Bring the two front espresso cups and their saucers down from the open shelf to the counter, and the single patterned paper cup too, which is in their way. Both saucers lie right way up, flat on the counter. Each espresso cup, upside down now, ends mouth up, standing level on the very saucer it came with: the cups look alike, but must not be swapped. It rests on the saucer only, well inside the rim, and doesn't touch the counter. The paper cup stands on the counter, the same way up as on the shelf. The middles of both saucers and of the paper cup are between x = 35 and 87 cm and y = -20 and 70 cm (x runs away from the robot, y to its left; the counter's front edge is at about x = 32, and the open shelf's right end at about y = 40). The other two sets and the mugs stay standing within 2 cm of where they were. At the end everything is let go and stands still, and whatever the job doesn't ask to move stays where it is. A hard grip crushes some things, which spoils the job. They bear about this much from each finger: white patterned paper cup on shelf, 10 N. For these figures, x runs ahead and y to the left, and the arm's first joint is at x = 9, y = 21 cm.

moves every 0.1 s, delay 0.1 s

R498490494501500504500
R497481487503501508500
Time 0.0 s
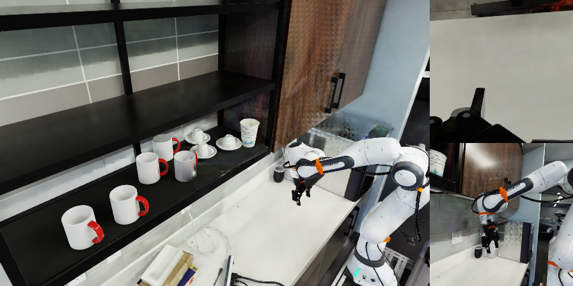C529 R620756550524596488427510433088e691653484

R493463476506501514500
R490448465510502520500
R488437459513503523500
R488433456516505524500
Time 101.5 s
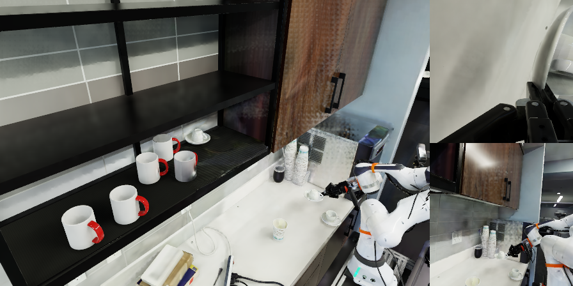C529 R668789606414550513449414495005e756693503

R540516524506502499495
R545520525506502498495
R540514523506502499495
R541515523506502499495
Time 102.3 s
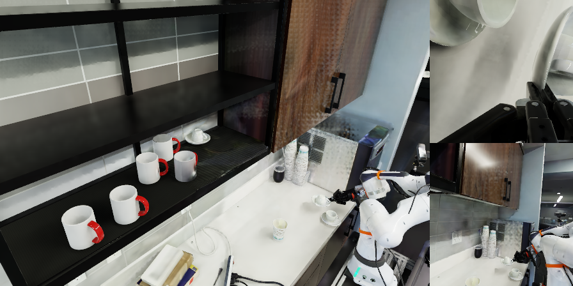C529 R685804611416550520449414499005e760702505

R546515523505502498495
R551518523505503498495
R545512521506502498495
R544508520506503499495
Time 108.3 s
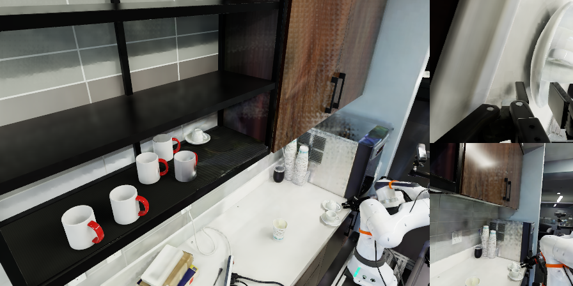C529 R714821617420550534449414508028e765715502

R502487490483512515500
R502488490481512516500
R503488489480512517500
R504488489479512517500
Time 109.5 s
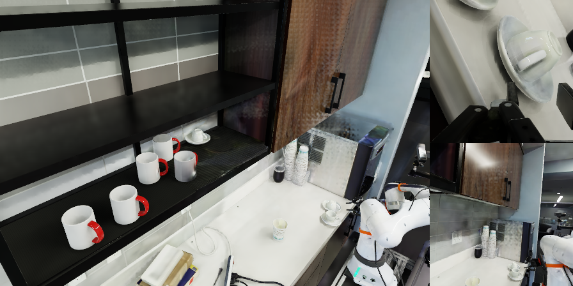C529 R716816611413533537500425566040e765713500

R497491498478509518508
R496492500478508518514
R495493502478508517509
R494493503478508518515
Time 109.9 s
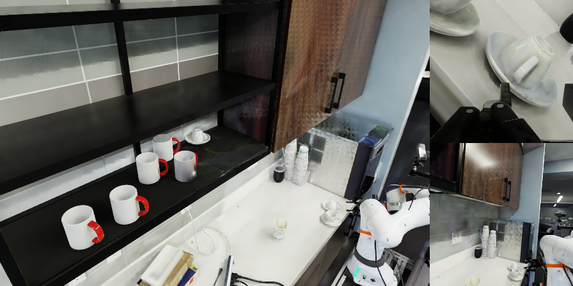C529 R715815611412526539518442580053e765713500

R494492504478507518508
R495492503478507518514
R495492504478507518508
R496492504479506518514
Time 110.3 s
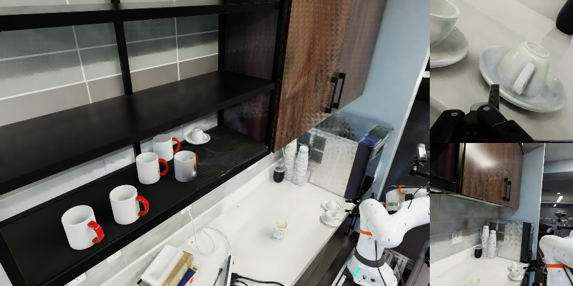C529 R712815612410520540531465588069e765714503

R496493503479506518507
R497493504482505516512
R498493504485504514506
R499493504488504512505
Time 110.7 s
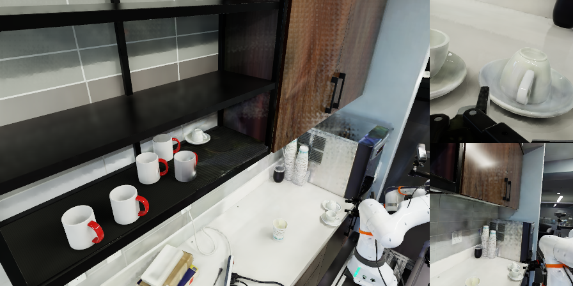C529 R710814612410516540538488592084e764714505

R500493504491503510500
R500494503494503508500
R501494503497503506500
R501494503498502505500
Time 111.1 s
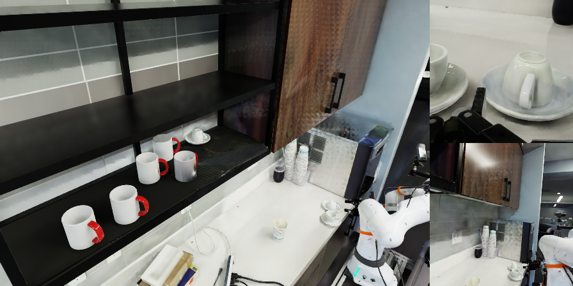C529 R710814612409514540540498592087e764715506

R502494503499502505500
R502494503499502504500
R502496503499502503500
R501498502
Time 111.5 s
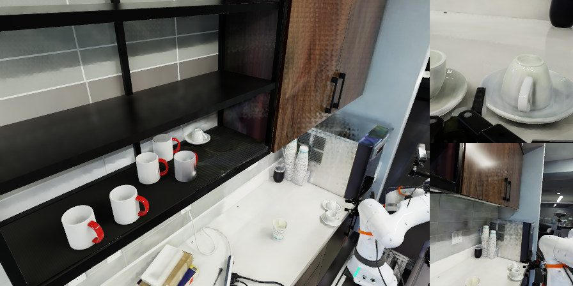C529 R710813613409512541541500591087e764715507

hold
hold
hold
hold
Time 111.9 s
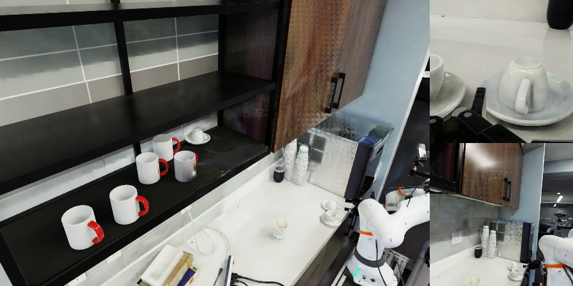C529 R710813613410511541542501591087e764715507

R495502502
R490505504
R481509508
R474513512
R470515515
R468515516
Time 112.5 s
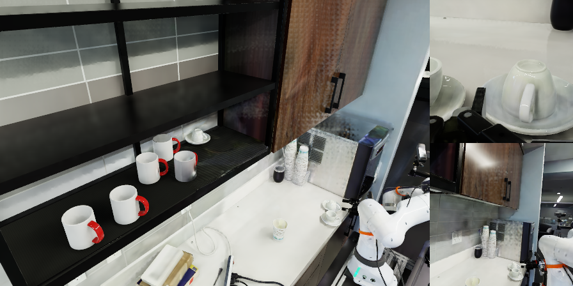C529 R705814615409510540541502591087e764716510

R469512516502501498500
R471508516503502498500
R476504514504502498500
R481502512504502498500
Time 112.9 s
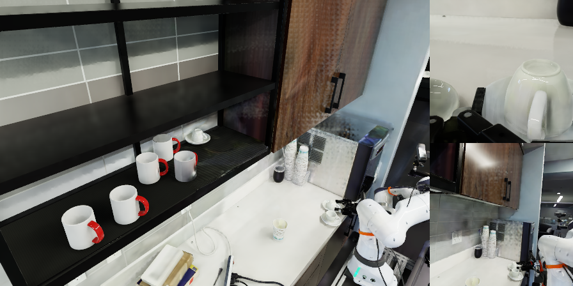C529 R696818619409510539540504592087e763720514

R488501508504502498500
R494500506503503498500
R498499504503503498500
R499499503503503497500
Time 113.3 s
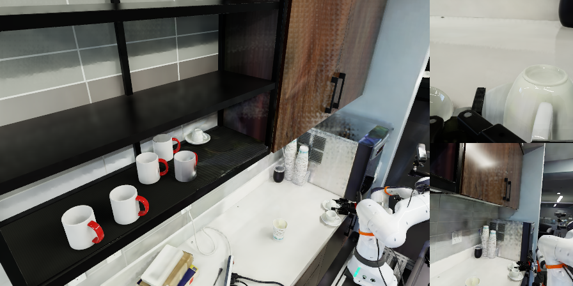C529 R692818620408509539540504592087e763722516

R499499503504502497460
R499499502504502497460
R498499501503502498462
R498498499502502499471
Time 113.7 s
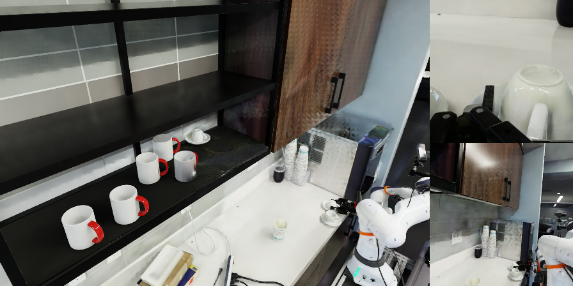C529 R692819621409511540541502591069e763722516

R499498498501501500481
R500498499501501501487
R501498500500500501487
R500498501500500501487
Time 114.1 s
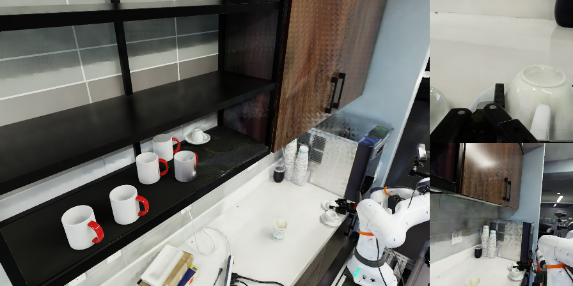C529 R692819621410511542542500591059e764722515

hold
hold
hold
hold
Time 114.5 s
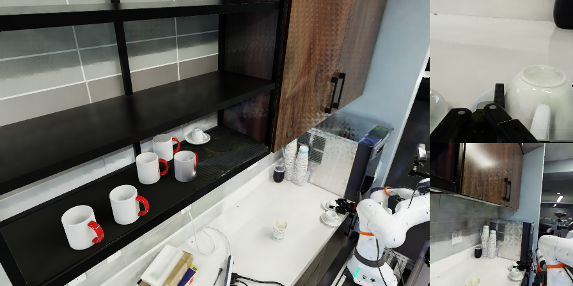C529 R692818621410510542542500591058e764723514

R501494499
R501488499
R501475499
R501464498
R501460495
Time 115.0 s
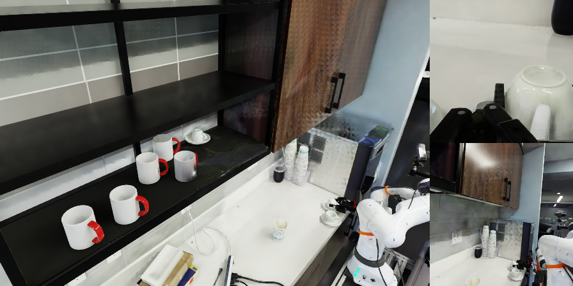C529 R692815623410508543543499590058e764722513

R501460493497498498490
R501473491496498498490
R500485491496498498490
R499494491496498498490
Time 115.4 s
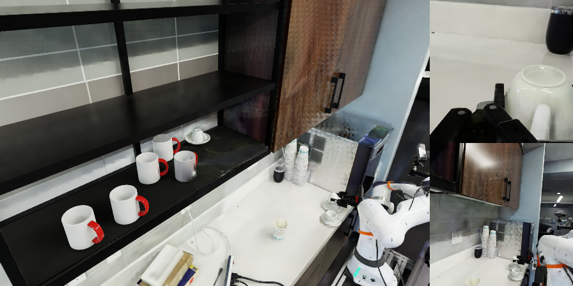C529 R692804623410508543543497590058e764716510

R499498492496499499490
R499499494496499499490
R500499494496499499490
R501499495497499499490
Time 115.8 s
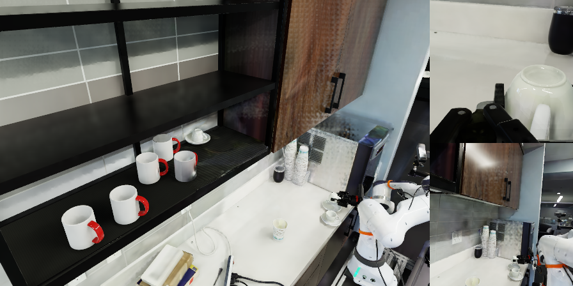C529 R692803622410509542542498591058e763714510

R501500496
R501500497
hold
hold
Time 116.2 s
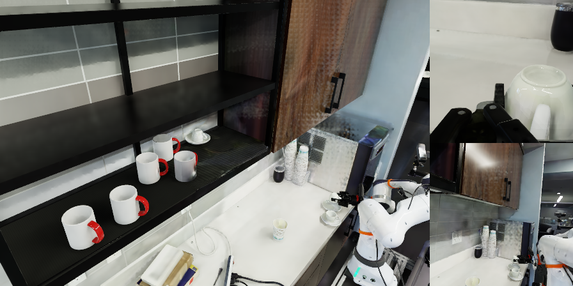C529 R692803621410511542542500591058e763712510

hold
hold
hold
hold
hold
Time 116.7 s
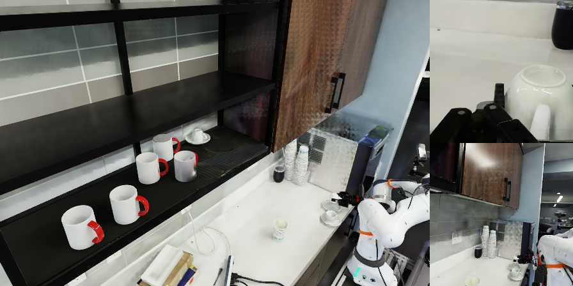C529 R692803621410511541542500591058e763711510

hold
hold
R500501502
R500501502517498493490
R500501502533496485490
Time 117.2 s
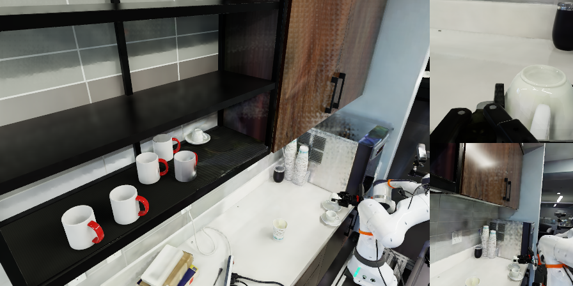C529 R692803621410511541541499591058e763712510

R500501502551494477490
R501500504563494472490
R502499506570494470490
R502497506574494470490
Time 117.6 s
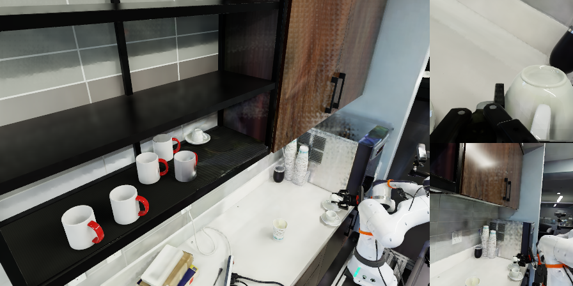C529 R691804620408513538527449582058e764715507

R501496507576494470490
R501494508577495470490
R501493510578495470490
R501492511578495470490
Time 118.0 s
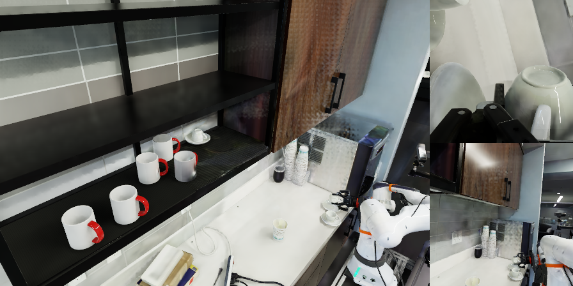C529 R691805618408514537496404526058e767726499

R502491512578495470490e501552469
R503489512579496470490e499547473
R503489512579496470490
R503490512578496469490
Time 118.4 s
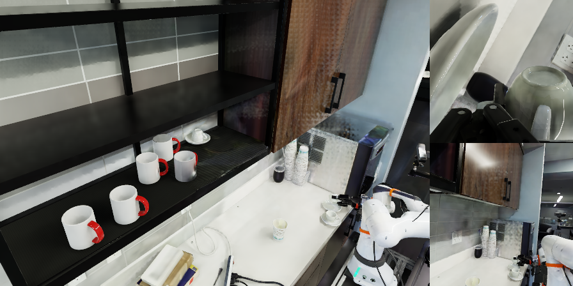C529 R691806618408512537470418452058e768738492

R504489512574496471490e494541478
R504487513571497473490e494537480
R504498513551499482490
R503509513531501489490
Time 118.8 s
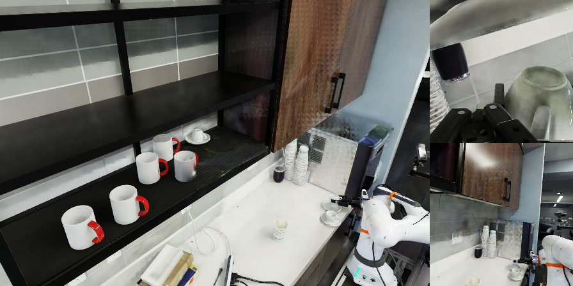C529 R691806618408512538461477411058e767746488

R504509513518502494490e498511505
R504515512511503497490e499506509
R504516512508503498490
R503517511506502498490
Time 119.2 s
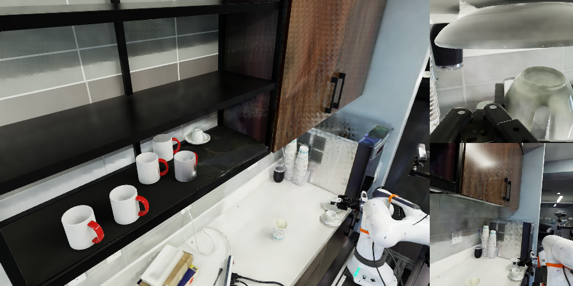C529 R690810619408510539460494408058e766749489

R504515510505502497490e501495516
R504512510505502498490e502491516
R504510509505502497490
R505511507504501496490
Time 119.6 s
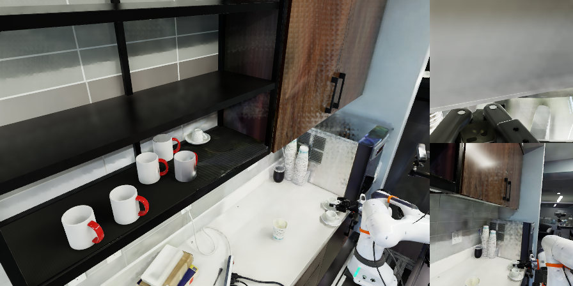C529 R690814620409509540459495409058e766749492

R505510506504501496490e502484516
R505510505504501496490e502482517
R505509504504501496490
R505506503504500495490
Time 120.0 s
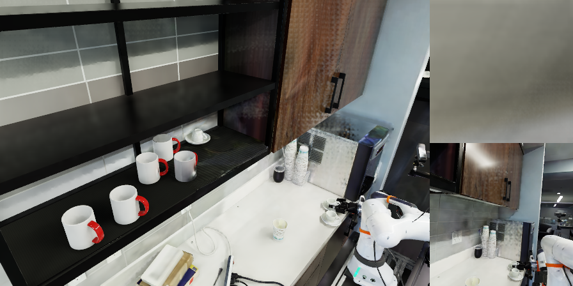C529 R690817621409508541458495409058e767748495

R505502503504500496490e501487510
R505502503503500496490e501489507
R504502502503500496490
R504502502503499496490
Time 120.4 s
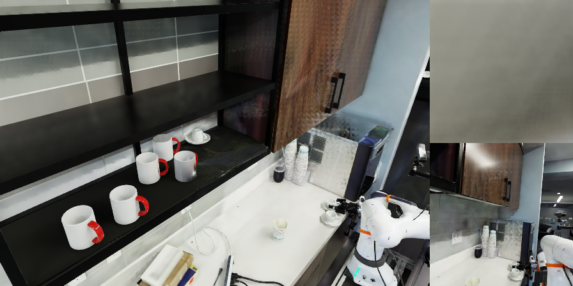C529 R690818621409508542458496409058e767745497

R504502502503500497490
R503502502502500497490
R502502502
R501502502
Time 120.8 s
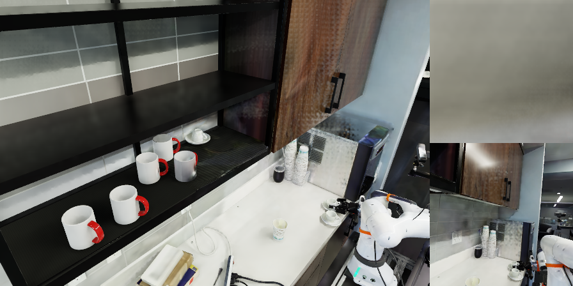C529 R691818621409509541459499409058e767744498

R501502502
R501502502
R501502502
R501502502
R501502502
R501502502
R500502502500501500524
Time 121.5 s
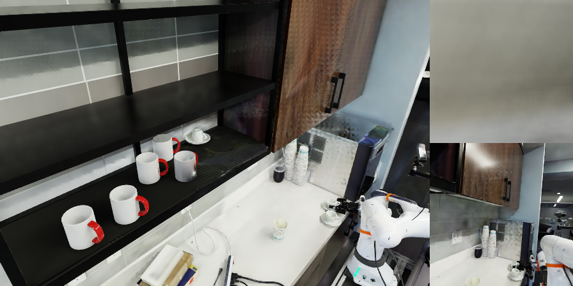C529 R691818621409510541459500409058e767743498

R500502502499501500524
R501497501499501500523e501488506
R499488498500500501514e501482505
R502478495500499501505
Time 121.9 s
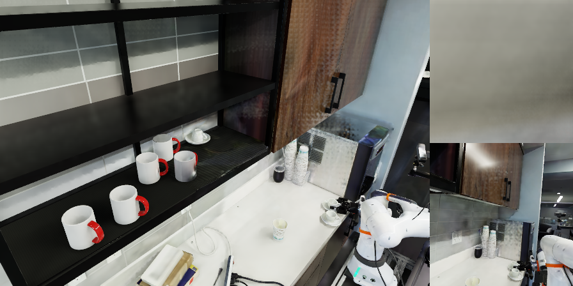C529 R692819623410511543457500410080e767743499

R505470491
R514462485
R520456479
R522460475
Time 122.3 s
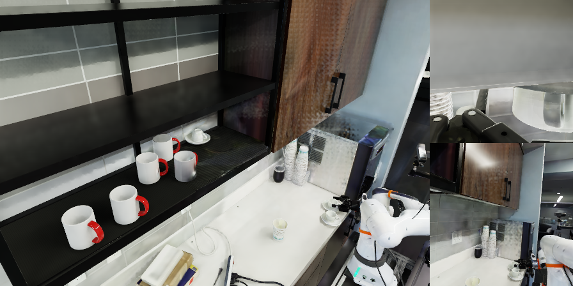C529 R696814623411512543457501410082e767737499

R519468475499498502500e501468477
R513475477498498503500e500475481
R506479480498498503500
R502482483499498503500
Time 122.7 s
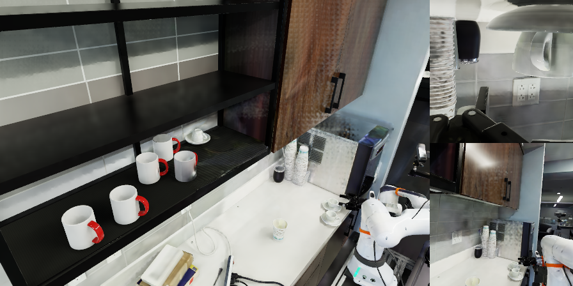C529 R704808620411512543457502410082e768730495

R500483484499498504500
R501483485499498504500
R502483485499498504500
R503483485499498504500
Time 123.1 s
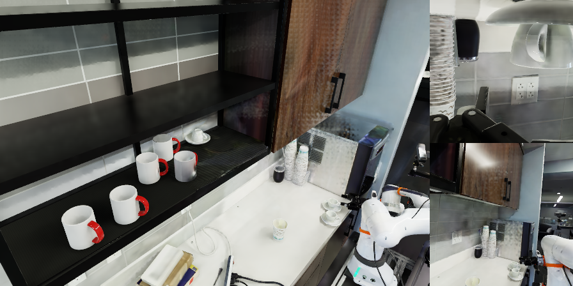C529 R706807619411513543457502410082e768728494

R501484486499498504500
R499485488499498504500
R497486489499498504500
R496487490499498504500
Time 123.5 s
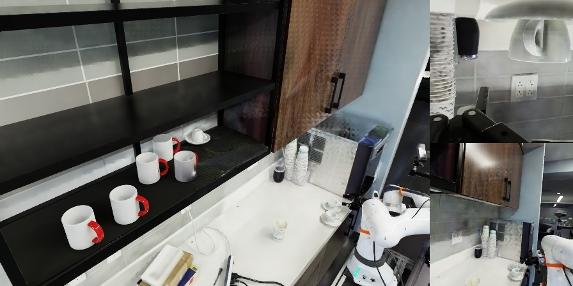C529 R707806617411512543457502410082e768728493

R496487490498498504500
R496487490498498503500
R497489491498499503500
R498491493
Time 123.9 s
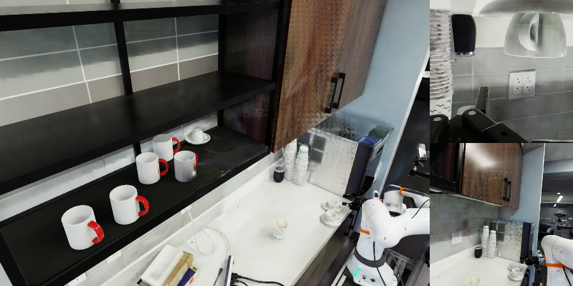C529 R707805617410511542458501409082e768727492

R498495496
R498498498
hold
hold
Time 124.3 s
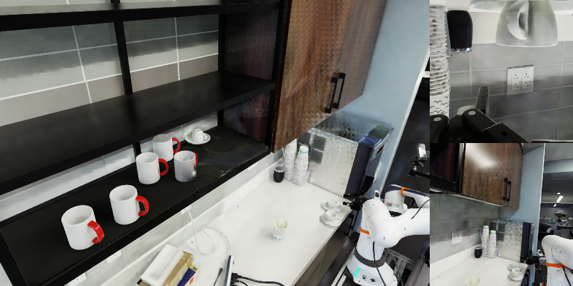C529 R706803614409510541458499409082e768726490

R500501502
R501501502
R501501502
R501501502
R501501502
R501501502
R501501502
R501501502
R501501502
R501501502
R501501502
R501501502
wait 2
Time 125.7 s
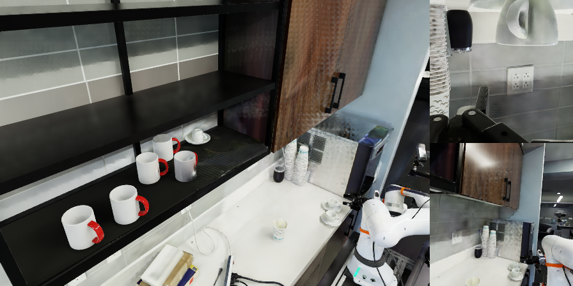C529 R706802615410510541458499409082e768726490

hold
hold
hold
hold
